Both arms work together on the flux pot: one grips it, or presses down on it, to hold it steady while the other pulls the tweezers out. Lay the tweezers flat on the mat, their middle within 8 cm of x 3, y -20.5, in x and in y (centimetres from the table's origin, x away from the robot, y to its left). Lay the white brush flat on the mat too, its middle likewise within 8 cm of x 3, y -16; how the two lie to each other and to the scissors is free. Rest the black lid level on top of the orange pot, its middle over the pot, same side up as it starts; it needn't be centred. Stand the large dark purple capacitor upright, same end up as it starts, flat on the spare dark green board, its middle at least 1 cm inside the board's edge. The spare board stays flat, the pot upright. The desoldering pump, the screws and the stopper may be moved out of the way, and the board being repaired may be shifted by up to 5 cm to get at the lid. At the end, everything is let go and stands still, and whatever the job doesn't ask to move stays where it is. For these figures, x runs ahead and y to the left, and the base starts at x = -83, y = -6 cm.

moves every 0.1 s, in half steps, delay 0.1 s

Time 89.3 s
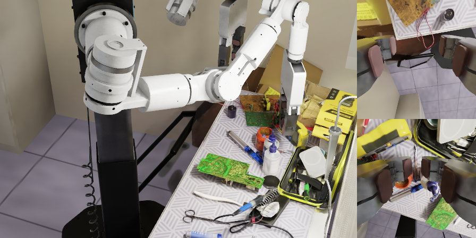C536 R589798640501600502501502400029e529721592 L548786728500600500446500416101e508733771 E500541

hold
hold
hold
hold
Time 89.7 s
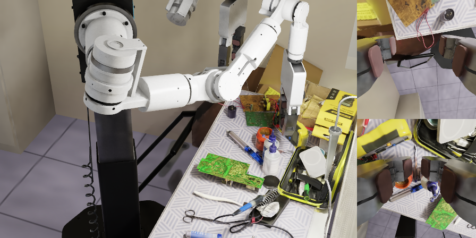C536 R589798640501600502501502400029e529721592 L548786728500600500446500416101e508733771 E500541

hold
hold
hold
hold
